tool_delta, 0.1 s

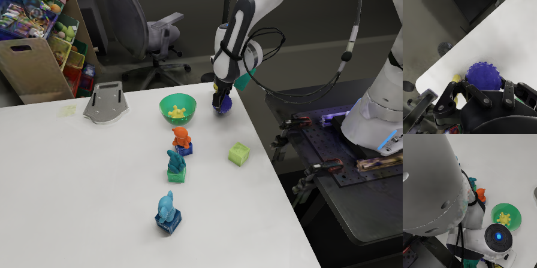R 87 693 802, 0 100 0, -47 0 -88, 75. Camera 726, 0 74 67, 100 0 0

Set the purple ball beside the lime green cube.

R503500499500501501461
